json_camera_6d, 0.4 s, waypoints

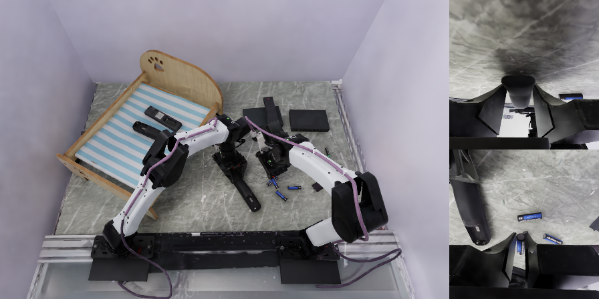R 166 90 969, -14 27 95, 87 -43 25, 13. L 42 103 1030, 11 67 74, 86 -44 26, 41. Camera 958, 2 -50 -86
{"right": {"position": [0.166, 0.090, 0.969], "rotation": [-0.477, -0.862, 0.175, 0.868, -0.430, 0.248], "gripper": 0.013}, "left": {"position": [0.042, 0.103, 1.030], "rotation": [-0.500, -0.603, 0.621, 0.858, -0.439, 0.265], "gripper": 0.041}}

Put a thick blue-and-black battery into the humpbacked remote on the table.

{"right": {"position": [0.121, 0.110, 0.945], "rotation": [-0.425, -0.900, 0.093, 0.885, -0.392, 0.251], "gripper": 0.000}, "left": {"position": [0.042, 0.103, 1.030], "rotation": [-0.500, -0.603, 0.621, 0.858, -0.440, 0.264], "gripper": 0.000}}
